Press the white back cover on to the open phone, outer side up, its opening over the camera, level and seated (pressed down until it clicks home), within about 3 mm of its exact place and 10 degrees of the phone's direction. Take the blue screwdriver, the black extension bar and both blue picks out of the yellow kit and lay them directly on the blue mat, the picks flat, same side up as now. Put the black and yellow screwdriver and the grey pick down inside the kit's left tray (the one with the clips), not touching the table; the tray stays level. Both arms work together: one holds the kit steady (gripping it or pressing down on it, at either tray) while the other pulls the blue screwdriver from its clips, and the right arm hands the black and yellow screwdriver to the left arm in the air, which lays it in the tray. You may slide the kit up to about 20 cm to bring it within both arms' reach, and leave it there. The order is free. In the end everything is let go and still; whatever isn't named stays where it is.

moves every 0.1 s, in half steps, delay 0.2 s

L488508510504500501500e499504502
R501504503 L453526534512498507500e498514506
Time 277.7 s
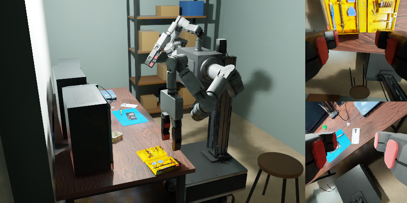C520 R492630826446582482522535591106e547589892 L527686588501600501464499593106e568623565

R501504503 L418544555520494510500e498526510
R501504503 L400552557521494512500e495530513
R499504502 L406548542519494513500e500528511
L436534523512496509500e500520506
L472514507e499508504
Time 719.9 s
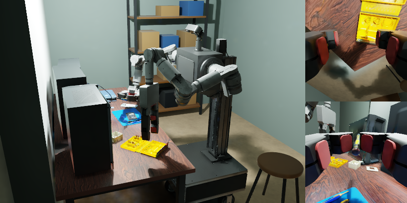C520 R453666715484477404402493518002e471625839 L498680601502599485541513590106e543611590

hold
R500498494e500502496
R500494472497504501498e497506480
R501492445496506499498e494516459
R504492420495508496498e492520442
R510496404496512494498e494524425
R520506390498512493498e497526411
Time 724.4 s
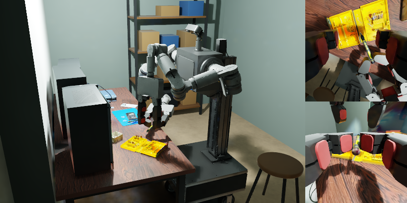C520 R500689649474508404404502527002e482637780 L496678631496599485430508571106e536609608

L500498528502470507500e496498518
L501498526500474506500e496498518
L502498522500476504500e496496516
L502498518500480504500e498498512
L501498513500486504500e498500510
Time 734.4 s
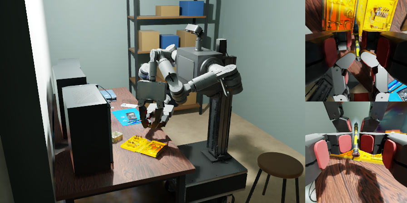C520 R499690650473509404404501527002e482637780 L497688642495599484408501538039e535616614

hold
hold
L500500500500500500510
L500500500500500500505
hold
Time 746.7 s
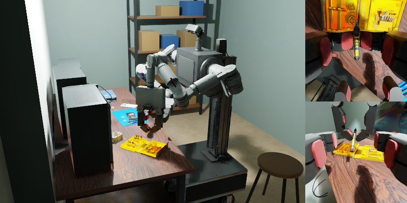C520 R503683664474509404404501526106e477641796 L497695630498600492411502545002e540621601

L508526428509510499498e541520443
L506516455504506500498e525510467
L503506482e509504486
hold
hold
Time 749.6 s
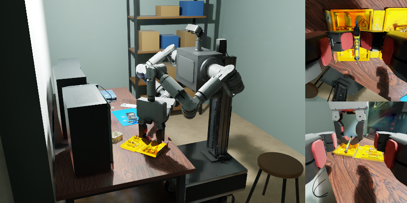C520 R503683664474509404404501526106e477641796 L500705615500600501416499554002e550630586

L500506500
hold
hold
L500504500
L500506500
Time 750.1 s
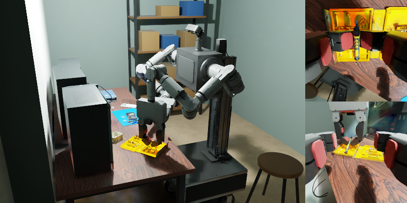C520 R503683664474509404404501526106e477641796 L500706615500600501416499554002e550631586

L500504500
L500504500
L500506500
hold
hold
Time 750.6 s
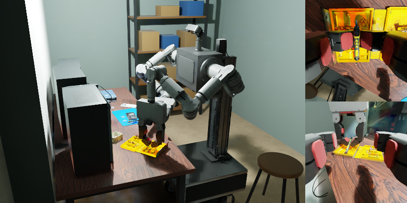C520 R503683664474509404404501526106e477641796 L500707615500600501416499554002e550631586

L500504500
L500506500
L500504500
L500504500
L500504500
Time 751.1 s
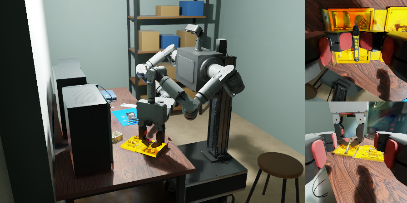C520 R503683664474509404404501526106e477641796 L500708615499600501416499554002e551632586

L500506500
hold
L500502500
L500504500
L501504503
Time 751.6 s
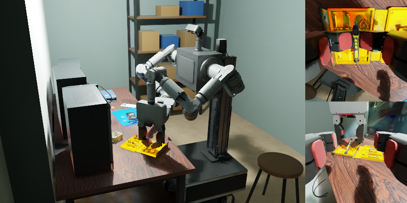C520 R503683664474509404404501526106e477641796 L499709615499600501416499554002e551632586

L501504503
L500504500
hold
hold
hold
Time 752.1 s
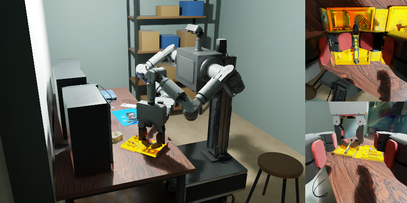C520 R503683664474509404404501526106e477641796 L500710615499600501416499554002e551633586

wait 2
L500498500
L500496500
L500492500500500500514
L500490500500500500505
L500488500500500500506
L500488500500500500506
L500490500500500500513
L500492500500500500513
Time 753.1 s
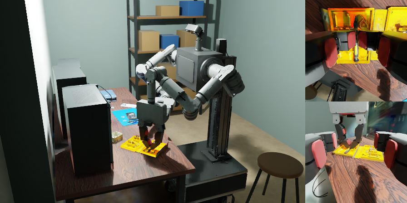C520 R503683664474509404404501526106e477641796 L500709615500600501416499554004e551632585

L500488500500500500522
L500484500500500500527
L500472500500500500515
L500460500500500500526
L498452499500500500527
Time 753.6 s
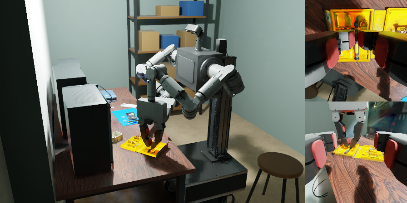C520 R503683664474509404404501526106e477641796 L500705615500600501416500554032e550630586

L500448500500500500533
L500454500500500500524
L500464500500500500527
L500474500500500500520
L500482500500500500517
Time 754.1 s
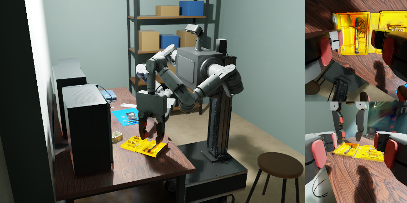C520 R503683664474509404404501526106e477641796 L500694615500600501416500554088e547623586

L497490501
L500498500e503490493
Le503494493
hold
hold
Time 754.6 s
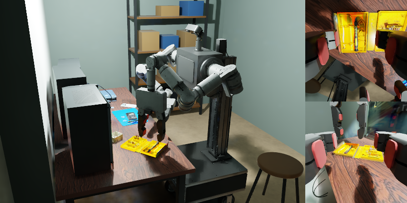C520 R503683664474509404404501526106e477641796 L500690616500600501416499554106e546620586

hold
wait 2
L510492485500502500500e507494486
L539470442503510499500e532482448
L574446397503520499500e563464410
L602430376500526500500e588452394
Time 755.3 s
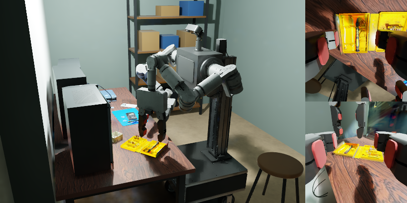C520 R503683664474509404404501526106e477641796 L502689612500600501417499556106e549618583

L616424377500528500500e603448402
L605434400497524501500e597454423
L571458441497516501500e566468454
L531484475500506500500e530486481
L506498496
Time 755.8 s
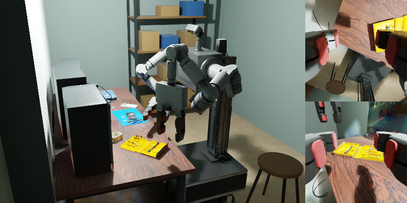C520 R503683664474509404404501526106e477641796 L526673585500600501429499571106e569608561

hold
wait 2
R491494501496504499500e503508503
R467482503491514495500e514528509
R433470514485526488500e525550520
R395466536480540484500e540570530
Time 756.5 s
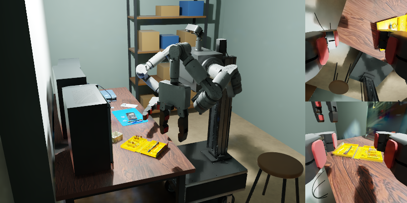C520 R502682664471508405404503529106e479643797 L529671582500600501432499573106e573606559

R361478570478554483500e558586539
R335502616481566482500e576594548
R328536669485576482500e591594553
R341566720495582485500e602586557
R373590767502584488500e611574563
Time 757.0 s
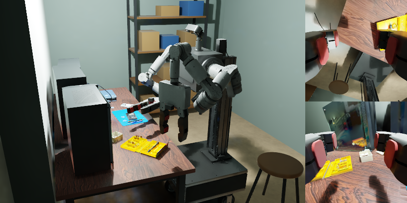C520 R467677683431498428430524567106e493662806 L529671582500600501432499573106e573606559

R416600802512584492500e614560566
R462590808519578494500e611544563
R509576798525570496500e608530559
R540554767529560498500e596518553
R551530718526548499500e578508542
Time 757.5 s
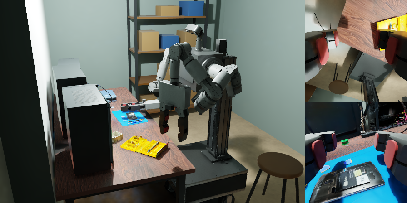C520 R443699757400508495497519598106e521679821 L529671582500600501432499573106e573606559

R547512660521534501500e557502532
R532502591512518502500e534500519
R513500533504506501500e512500507
R502500505
hold
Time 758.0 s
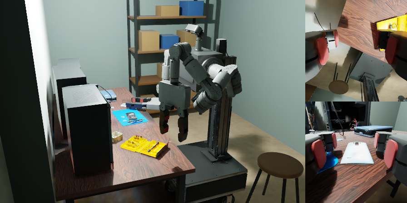C520 R453705801405505529529501596106e538681830 L529671582500600501432499573106e573606559

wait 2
R500502500501500498495
R499504502501502498495
R499504502
R498504499499500497495
R497504501499500497493
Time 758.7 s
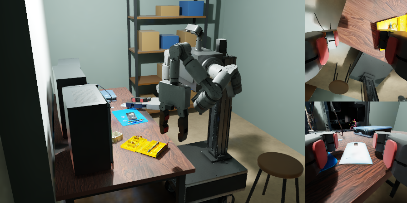C520 R453705801405505530530501595105e538681830 L529671582500600501432499573106e573606559

R497504501499500497511
R497506501
R499506502e511500504
R499504502501500498510e511500504
R499502502
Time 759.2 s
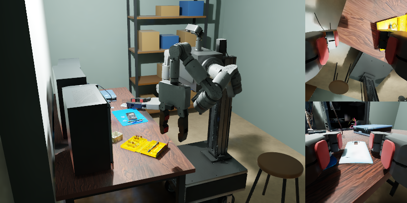C520 R452707802405507530530502595090e537681831 L529671582500600501432499573106e573606559

R500504500
R500506500499500497510
R498506499
R500506500
R500504500500500500511
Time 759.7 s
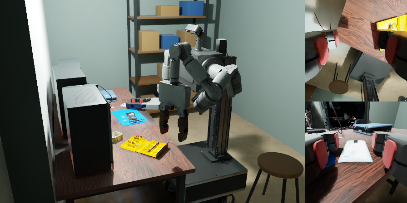C520 R452707802405508530530501595091e539681832 L529671582500600501432499573106e573606559

R500504500
R501506498
R500506500500500500511
hold
R500502500
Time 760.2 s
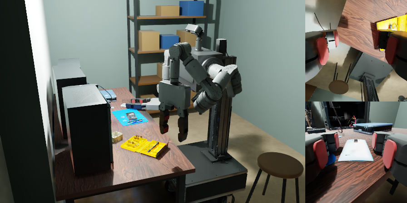C520 R452708802405508530530502595099e539681831 L529671582500600501432499573106e573606559

R500504500500500500511
R500504500
R500504500
R500504500500500500508
R500504500
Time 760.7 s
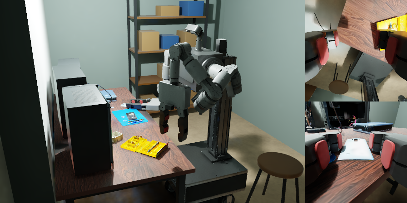C520 R452709802405508530530502595091e539681831 L529671582500600501432499573106e573606559

R500504500
R500504500500500500510
R500504500
R501506498500500500505
R500506500
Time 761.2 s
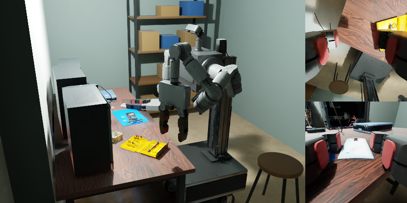C520 R452709802405508530530502595090e539681831 L529671582500600501432499573106e573606559

R500506500
R500500500
hold
hold
hold
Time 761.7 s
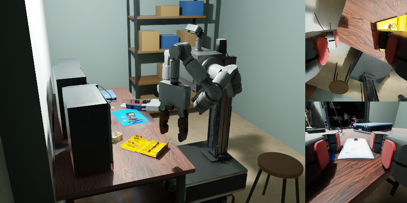C520 R452709802405507530530502595093e539681831 L529671582500600501432499573106e573606559

hold
R500506500
R500506500
R500504500500500500495
R500504500500500500495
R500504500500500500493
R501504498500500500493
R500504500501500498493
